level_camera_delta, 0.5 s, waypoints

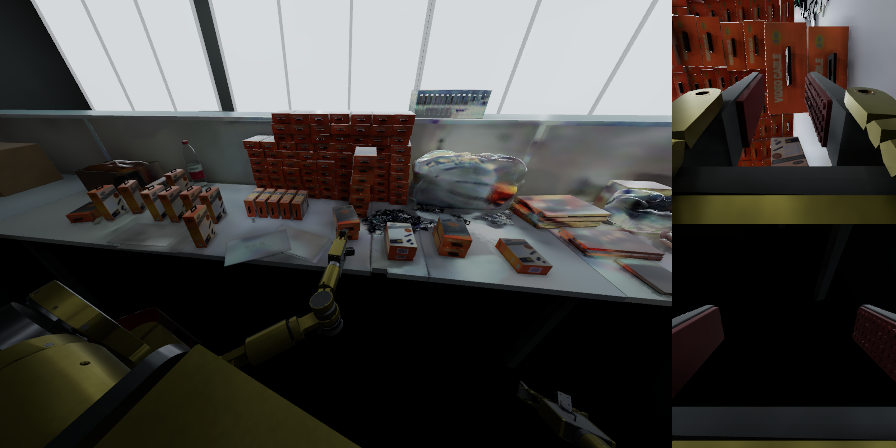R 629 809 268, 33 67 66, 90 0 -45, 83. L 33 505 689, 21 10 97, -2 99 -10, 30. Base. Head 25 33. Camera 587, 0 55 84, 100 1 0

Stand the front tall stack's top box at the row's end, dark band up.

R500500500 L518510549499484500486 B500500499 E500500
